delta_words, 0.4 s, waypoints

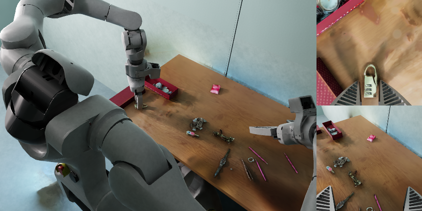R 365 751 637, -16 70 69, 97 0 23, 119. L -82 964 943, 0 100 0, 25 0 -97, 30. Camera 983, 0 72 70, 100 0 0

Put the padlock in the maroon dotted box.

R open 1 L left 1 near 1 tipaway 0 close 20
